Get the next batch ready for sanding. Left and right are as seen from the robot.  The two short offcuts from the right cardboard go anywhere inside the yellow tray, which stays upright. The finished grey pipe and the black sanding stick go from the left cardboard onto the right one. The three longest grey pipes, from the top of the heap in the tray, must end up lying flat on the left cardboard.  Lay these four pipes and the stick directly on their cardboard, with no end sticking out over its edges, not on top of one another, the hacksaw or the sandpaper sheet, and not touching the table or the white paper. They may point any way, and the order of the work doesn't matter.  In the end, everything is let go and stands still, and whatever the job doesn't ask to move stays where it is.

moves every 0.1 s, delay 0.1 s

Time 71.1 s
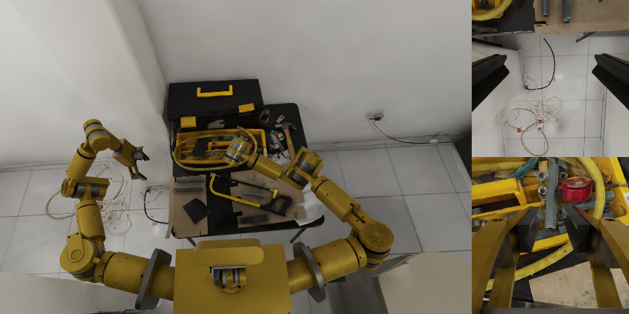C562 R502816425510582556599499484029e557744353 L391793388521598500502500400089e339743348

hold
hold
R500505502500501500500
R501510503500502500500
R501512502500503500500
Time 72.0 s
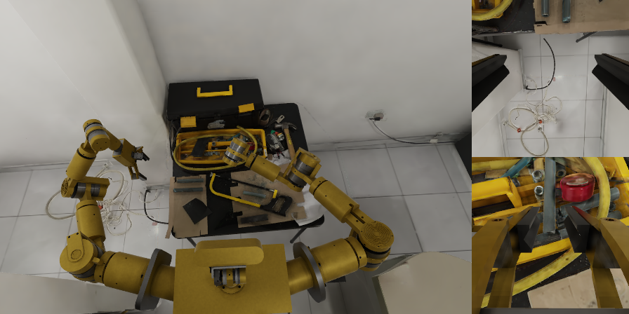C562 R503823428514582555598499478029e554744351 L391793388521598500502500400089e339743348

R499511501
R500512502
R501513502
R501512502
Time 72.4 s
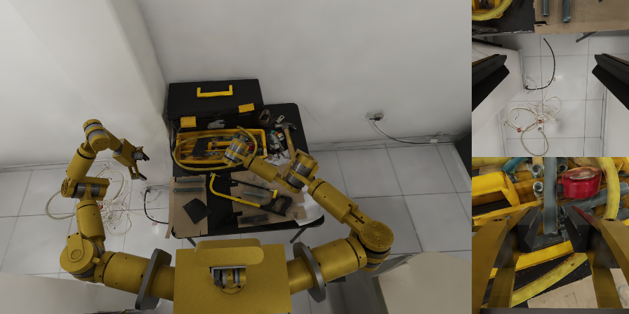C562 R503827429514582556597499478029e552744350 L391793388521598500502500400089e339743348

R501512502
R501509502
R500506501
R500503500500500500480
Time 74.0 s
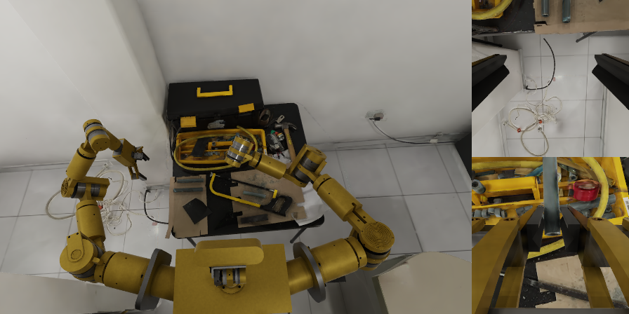C562 R496804417500583556600500500018e561740356 L391793388521598500502500400089e339743348

R485454478501484500490
R491471488501491501490
R498490499
hold
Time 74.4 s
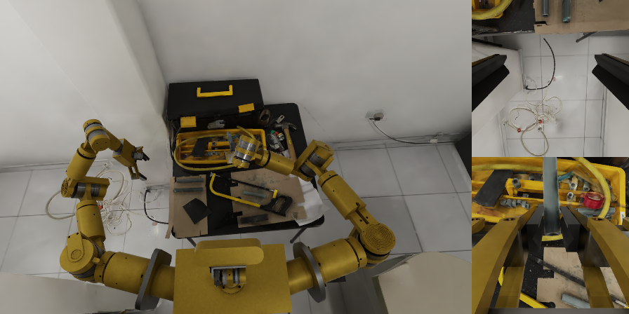C562 R493791411491582556599500515018e564736359 L391793388521598500502500400089e339743348

hold
hold
R497503498500498499490e500502500
R488510491499492498490e500506499
R476521482498484497490e501512498
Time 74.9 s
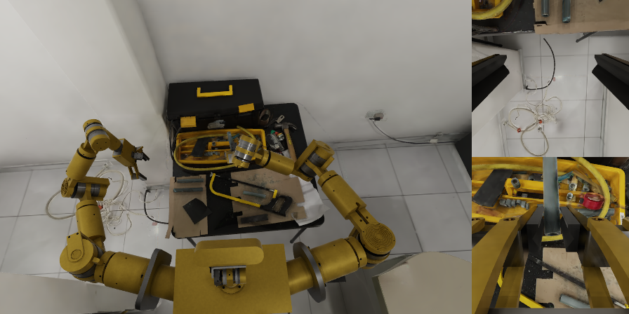C562 R492793410490583556598499520018e564738359 L391793388521598500502500400089e339743348

R466530471498476497490e502518497
R460537459497471496490e502523496
R457541448497467496490e501525494
R454542437497464498490e502527493
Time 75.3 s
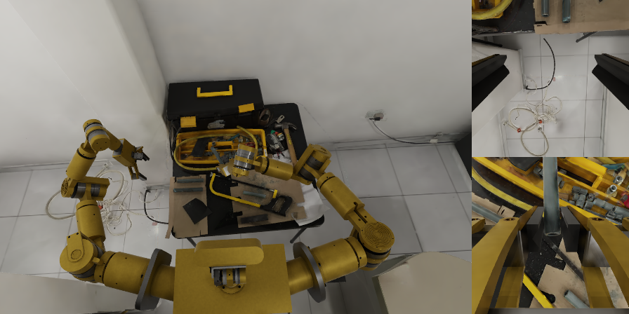C562 R475807393473585545580495559018e565745357 L391793388521598500502500400089e339743348

R455541428497464499490e502528491
R459538421498464500490e501528490
R463532417498465502490e502527490
R470525419498468504490e503525490
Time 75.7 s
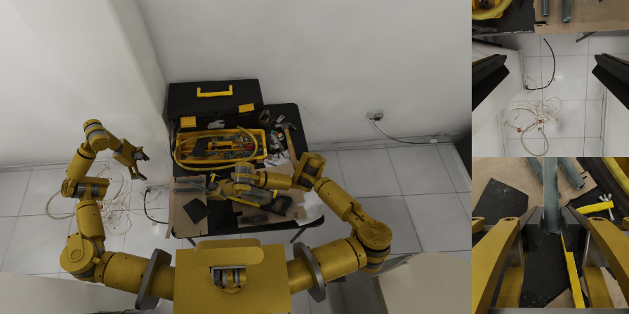C562 R458822361454586522537496593018e566756354 L391793388521598500502500400089e339743348

R477518427498473505490e503521491
R483513436498478504490e502518491
R489508452499484503490e500513493
R493504470499491503490e501508496
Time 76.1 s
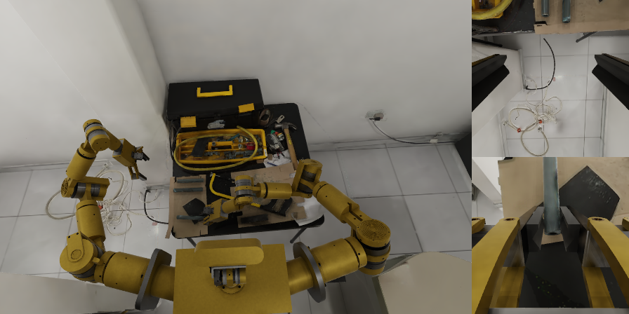C562 R451827334444583503504499600018e567763351 L391793388521598500502500400089e339743348

R498502488499497501490e501504498
R500501498
hold
hold
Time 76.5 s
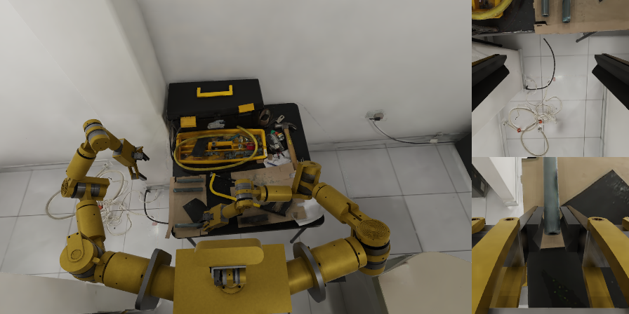C562 R450828331443582500501500600018e567765350 L391793388521598500502500400089e339743348

hold
R500504498
R500507497
R501509497
R501510496
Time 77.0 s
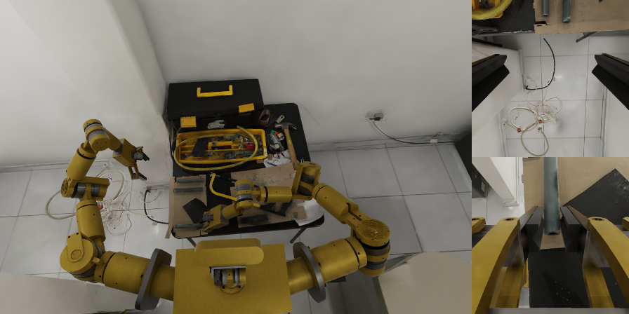C562 R450830329443582500501500600018e567766349 L391793388521598500502500400089e339743348

R501510496
R501510496
R501509498
R501507499
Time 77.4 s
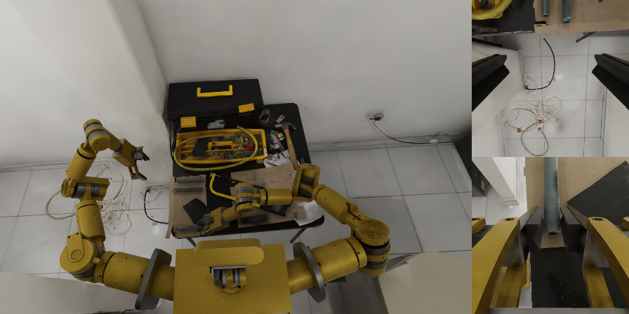C562 R450833328443582500500500600018e568768348 L391793388521598500502500400089e339743348

R501505500
R500503500
R500501500500500500522
R500501500500500500522
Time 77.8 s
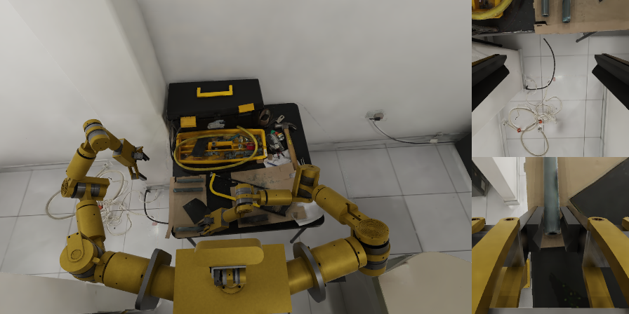C562 R450835328443582500501501600020e568769348 L391793388521598500502500400089e339743348

R500500500500500500518
hold
hold
hold
